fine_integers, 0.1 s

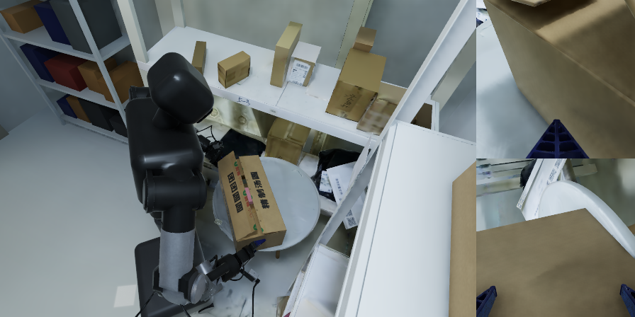R 260 -232 97, 91 23 -34, -36 3 -93, 103. L 286 252 118, 65 -64 -41, -71 -70 -5, 0. Camera 17 -617 1228, 22 61 -76, 94 -34 0
26046,-23247,9655,-15073,13215,-7980,10340,28582,25248,11798,21546,-9506,14313,0

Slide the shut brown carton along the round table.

26207,-21951,9759,-15008,13266,-7982,10340,28397,23812,11917,21470,-9476,14320,0
